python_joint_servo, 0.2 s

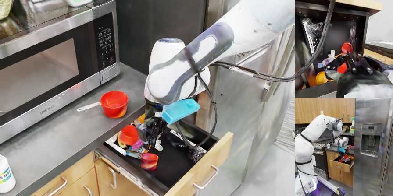R joints -11 47 20 -101 1 144 -3, 633 132 -39, -6 25 -97, -9 96 26, 26. Camera 101 603 720, 59 -51 -63, -66 -75 0
arm.servo_j([-0.186, 0.829, 0.348, -1.762, 0.009, 2.520, -0.050])
arm.gripper.move(0.026)

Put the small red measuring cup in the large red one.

arm.servo_j([-0.185, 0.866, 0.361, -1.693, 0.026, 2.472, -0.042])
